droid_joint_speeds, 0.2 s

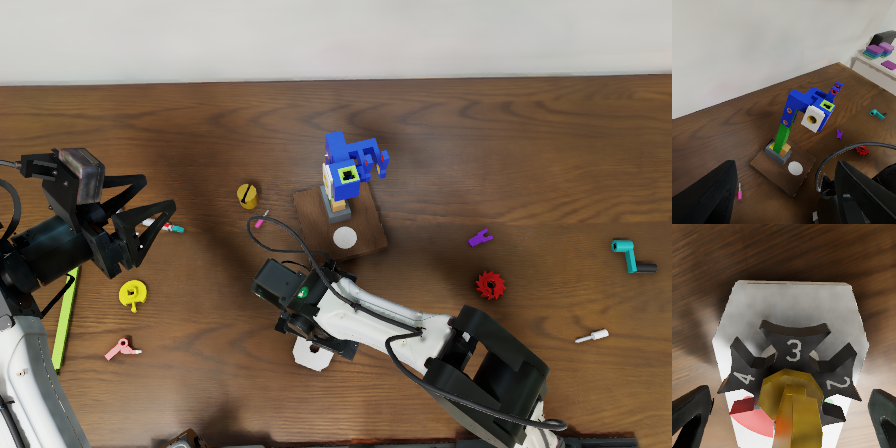R joints 56 118 80 -51 0 79, 215 61 29, 1 1 -100, -39 -92 -2, 89. L joints 29 76 87 -66 68 41, 308 246 394, 65 -69 -31, -67 -72 20, 54. Camera 50 42 932, 38 -1 -93, -3 -100 0

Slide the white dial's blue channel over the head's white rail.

[-0.01, 0.02, -0.03, 0.05, 0.00, -0.01, 0.00, 0.00, 0.00, 0.00, 0.00, 0.00, 0.00, 0.39]
